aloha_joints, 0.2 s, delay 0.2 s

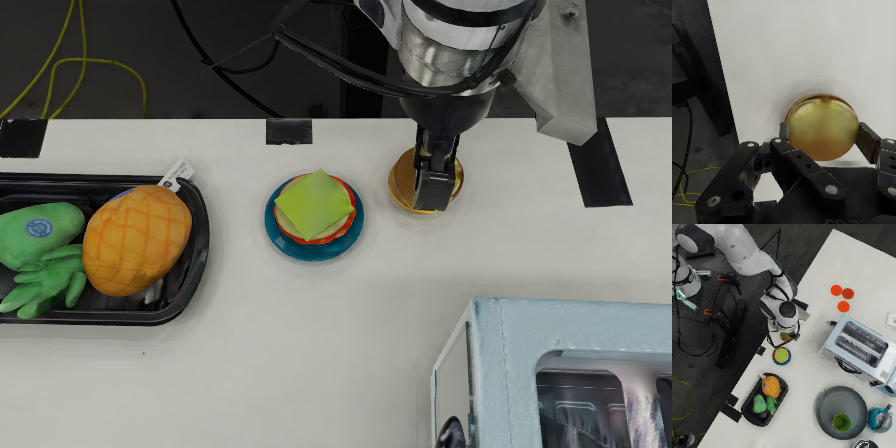R joints 11 38 -20 -116 25 151 83, 580 -102 40, 1 0 -100, 94 -34 0, 67. Camera 873 -268 564, -44 12 -89, 24 97 1
[0.191, 0.657, -0.345, -2.028, 0.432, 2.632, 1.456, 0.76]

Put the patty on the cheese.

[0.120, 0.630, -0.414, -1.968, 0.407, 2.526, 1.364, 0.67]
